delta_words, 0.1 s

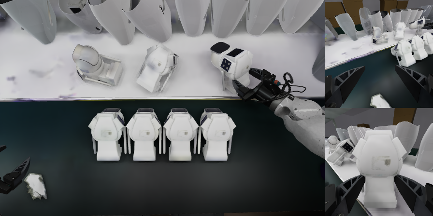R 292 767 398, -57 31 76, 80 0 60, 65. L -412 660 95, 31 61 73, 92 1 -40, 90. Camera 851, 0 94 34, 100 0 0

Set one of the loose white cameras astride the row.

R right 1 up 5 away 1 tipaway 0 close 41
